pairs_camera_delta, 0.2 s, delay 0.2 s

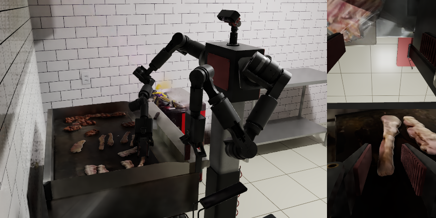R -102 227 1513, 2 75 -66, -100 1 -2, 38. L 113 224 1198, -2 94 34, -35 -33 88, 86. Camera 756, 0 -94 -34

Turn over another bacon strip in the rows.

R: position x=+0 y=+11 z=+3 rotation rx=+0.1 ry=+0.0 rz=+0.0 grip=-1 | L: position x=+1 y=+1 z=+2 rotation rx=+0.1 ry=-0.1 rz=+0.1
